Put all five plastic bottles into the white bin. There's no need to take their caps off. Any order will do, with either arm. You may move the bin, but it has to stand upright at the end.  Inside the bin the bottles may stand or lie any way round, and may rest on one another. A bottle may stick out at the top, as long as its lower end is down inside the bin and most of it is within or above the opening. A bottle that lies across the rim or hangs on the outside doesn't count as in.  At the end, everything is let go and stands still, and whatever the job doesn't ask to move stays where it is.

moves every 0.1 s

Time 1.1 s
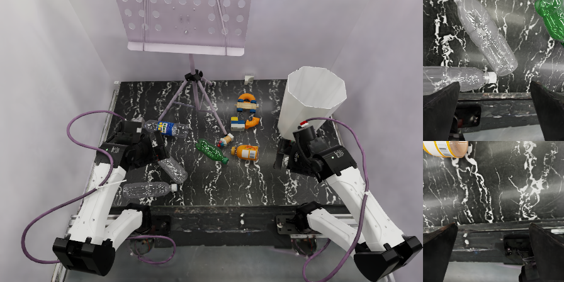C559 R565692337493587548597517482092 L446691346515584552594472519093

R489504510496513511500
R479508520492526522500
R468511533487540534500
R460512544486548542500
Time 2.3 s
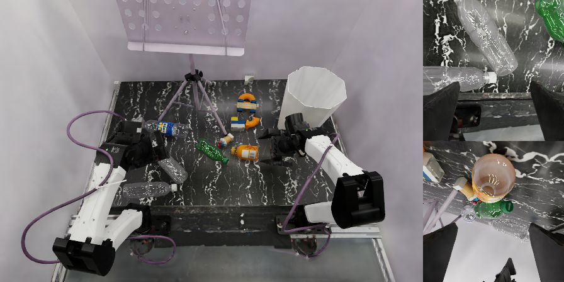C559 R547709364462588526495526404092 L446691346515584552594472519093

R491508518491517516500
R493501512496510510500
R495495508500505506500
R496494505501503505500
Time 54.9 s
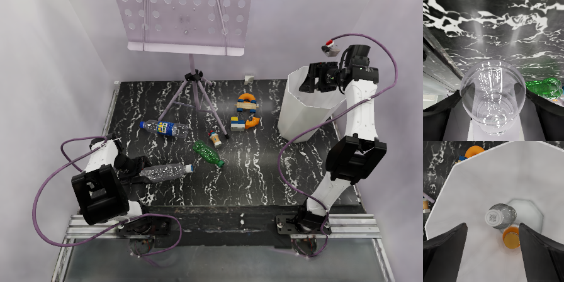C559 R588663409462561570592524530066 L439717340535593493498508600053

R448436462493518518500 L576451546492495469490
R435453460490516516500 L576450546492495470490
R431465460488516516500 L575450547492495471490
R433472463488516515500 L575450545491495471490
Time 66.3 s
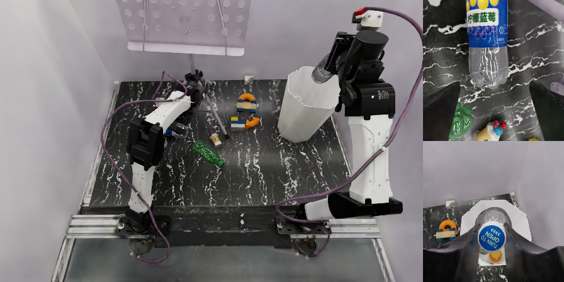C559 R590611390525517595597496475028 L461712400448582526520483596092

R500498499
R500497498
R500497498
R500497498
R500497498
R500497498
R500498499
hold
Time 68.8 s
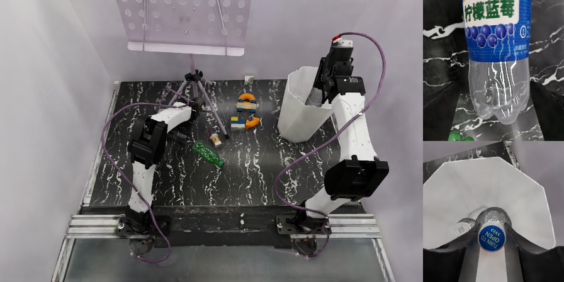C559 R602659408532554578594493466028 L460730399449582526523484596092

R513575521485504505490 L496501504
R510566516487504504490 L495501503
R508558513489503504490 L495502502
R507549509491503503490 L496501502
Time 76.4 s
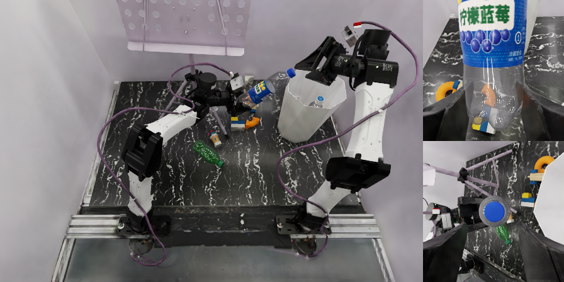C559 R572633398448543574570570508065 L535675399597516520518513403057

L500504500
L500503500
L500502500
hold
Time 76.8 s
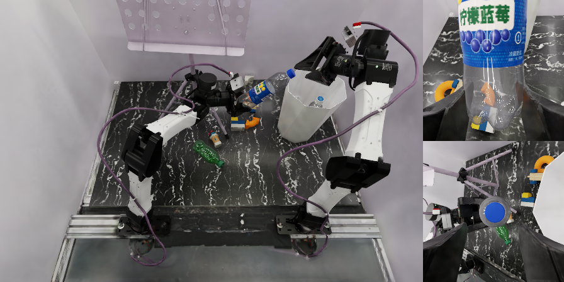C559 R572634398448543573570571508065 L535676399597517520518512402057

hold
R500499498
hold
R493505507502502500500
R485510515504504501500
R476520517503503501500
R469521515502501501500
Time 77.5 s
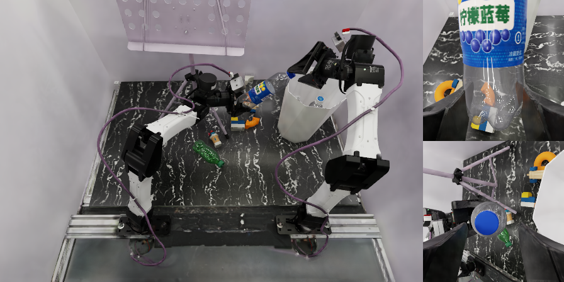C559 R569640401448546572570571505065 L535676399597517520518512402057

R479506509505501500500
R490494505506501500500
R499487501507502500500
R501487498506502500500
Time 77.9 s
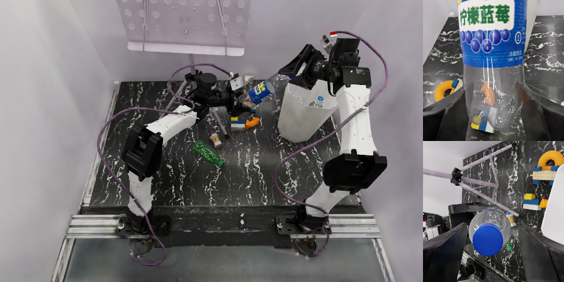C559 R563645404447545572570572506065 L535676399597517520518512402057

R501488497505502500500
R501490496504501500500
R500491496503501500500
R500495498
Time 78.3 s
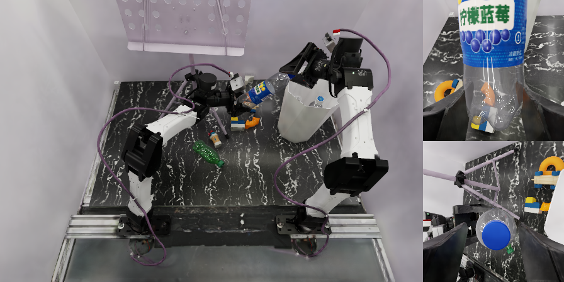C559 R563641403448542574570571508065 L535676399597517520518512402057

hold
R500504501
R500504501
R500503501
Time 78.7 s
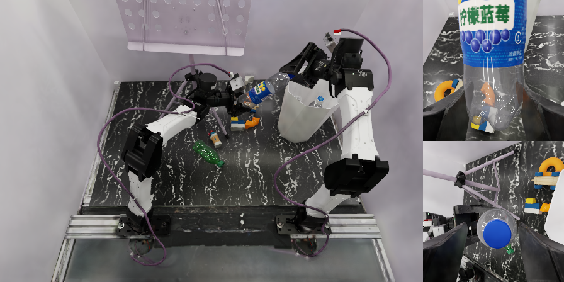C559 R563641403449542575570571508065 L535676399597517520518512402057

hold
hold
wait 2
R499503500500499500460
R497504500500499500460
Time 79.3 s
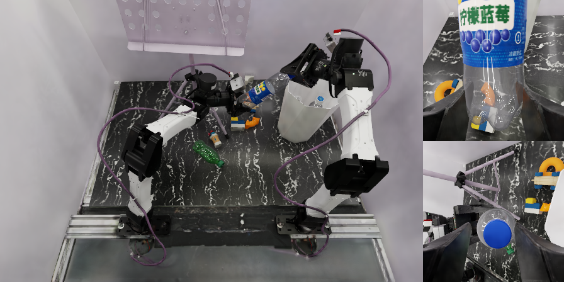C559 R563642403449542575570571507043 L535676399597517520518512402057

R497504500500500500460
R497502500500499500471
R498501499500499500472
R498500499501499500472 L502499499
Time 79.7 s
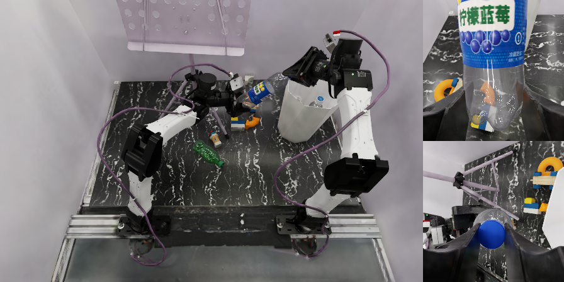C559 R563643404449543575570571507029 L534676399596517520519512402057

R498500499500499500472 L502499500
R498500499 L501499500
R498499499
R498499499
R498499499
R499499499
R499499499
R499499499
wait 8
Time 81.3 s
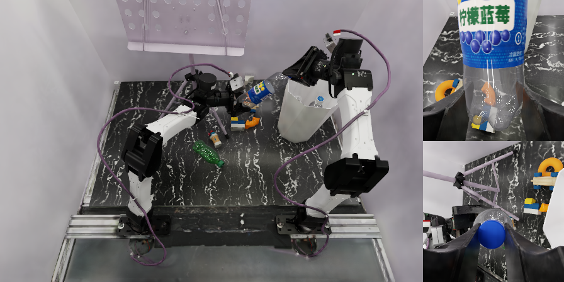C559 R563642404449542575570571507029 L534676399596517521519513403057

hold
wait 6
L500500500500500501537
L500500500500500501537
L500500500500500500534
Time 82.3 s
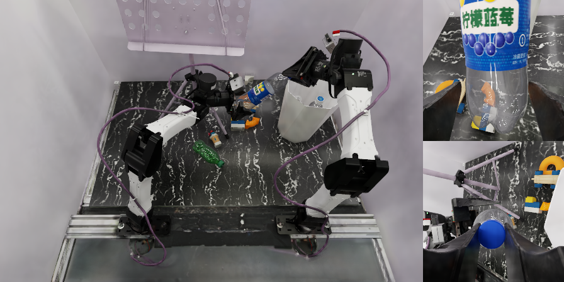C559 R563642403448543574570571508029 L534676399597517520518512402091

L500500500500499500505
R502500502
R502500503
R502500502
R502499502 L488495497499499501500
R502500502 L477489493498499502500
R505500501505502491490 L458488486492495504500
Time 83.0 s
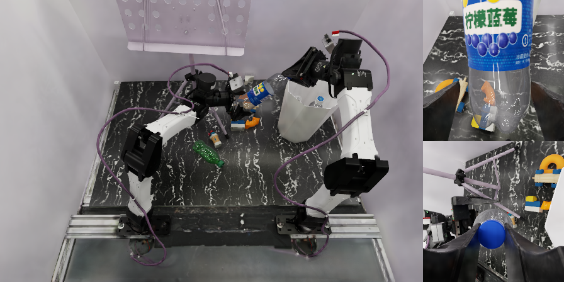C559 R562643403448543574570571508029 L533676399596518521519512402092

R508501500509501482490 L441486479486492505500
R511500500514502474490 L422492475477481507500
R512496499516501470490 L412500474469471508500
R515486501520503467490 L413518468462464510500
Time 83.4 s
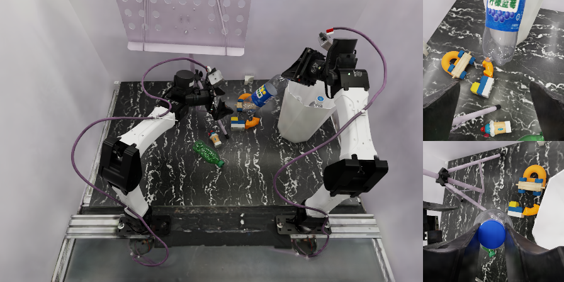C559 R563645404456546577582555514029 L511668394590525534536499407092

R518477504524505465490 L418532463458460511500
R508456505531507468490 L423543458456458511500
R498435506537507473490 L424548454456457511500
R502420495536508486490 L425545454459457510500
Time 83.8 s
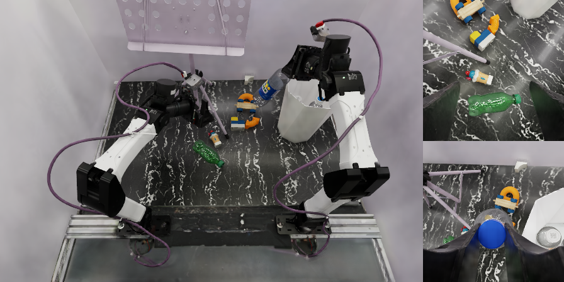C559 R563639406467540585593529522029 L492672385574544551564477426092

R512413485533510497490 L426540455463458509500
R538416472527514502490 L438531462472465506500
R556419463523518502490 L449524469479472504500
R574436455517522497490 L467521478485482503500
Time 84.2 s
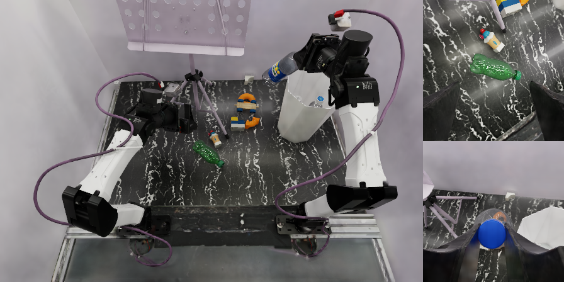C559 R570617400477517596596518520029 L473677375551561560586466461092

R582453450511525492490 L480518486489489503500
R576476453503525491490 L490517490492494503500
R568491459499523491490 L493516492493496502500
R543500475497515494490 L494514493494497502500
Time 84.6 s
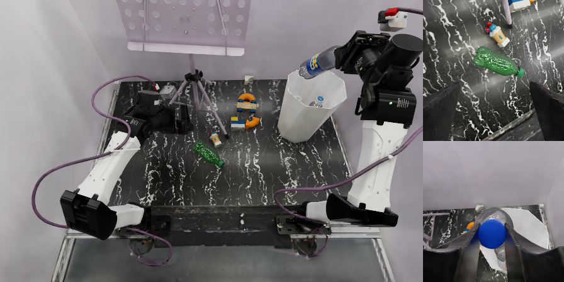C559 R592606387500509600599511499029 L470678373547564560588466467092

R525505485497509496490 L495514494495497502500
R509504492498505498490 L495512494495498502500
R504501494499503498490 L497507496497499501500
R504500494499503499490 L499501498
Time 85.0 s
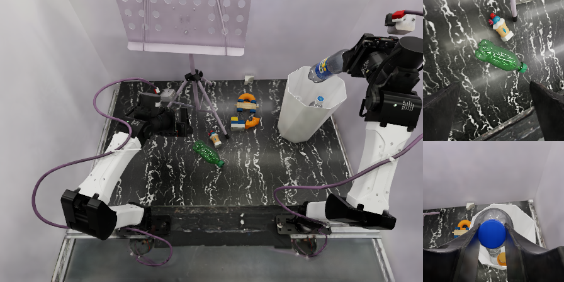C559 R596608386505512599599509494029 L469681371545568558589466470092

R504500494500503499490 L500499500
R503499494
R502497495
R501498497
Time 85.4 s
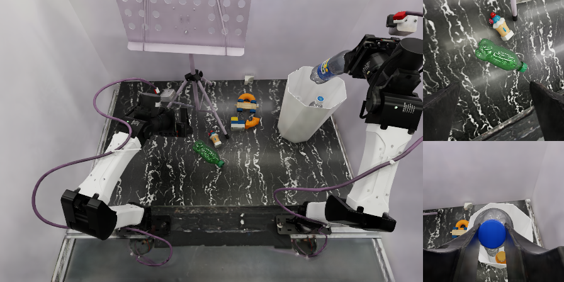C559 R597607384507511599599508492029 L469681371545568558589466471092

hold
R501504503
R500504503
R500504503
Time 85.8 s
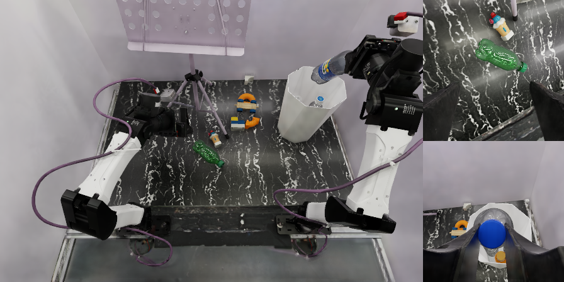C559 R597607383508511599599508491029 L469681371545568558589466471092

R500502503
R500501502
R500501502
R500501502
R500501502
R500501502
R500501502
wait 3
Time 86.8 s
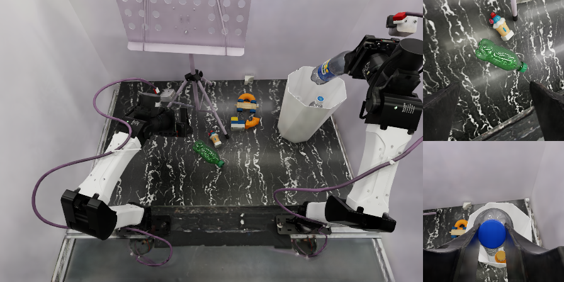C559 R597608384508512599599508491029 L469681371545568558589466471092

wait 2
R501514513496499499490
R503529525493499498490
R504547537489499498490
R504558544487499497490
R502560542487499497490
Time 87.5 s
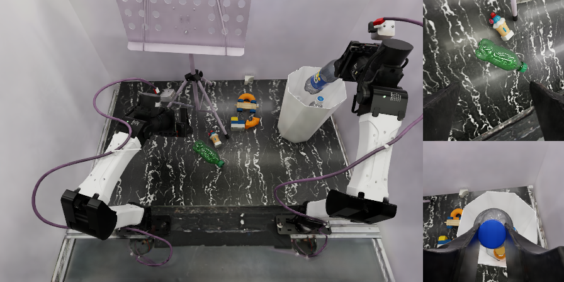C559 R598621393505524597599507493029 L469681371545568558589466471092

R502556538488499497490
R501555534489500497490
R501555533490500497490
R500559531489500497490
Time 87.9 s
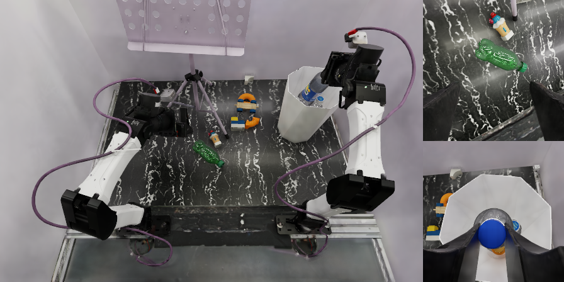C559 R598642403504540592600506494029 L469681371545568558589466471092

R499561531489499497490
R499557529489499497490
R498553526490499498490
R498544522492499498490
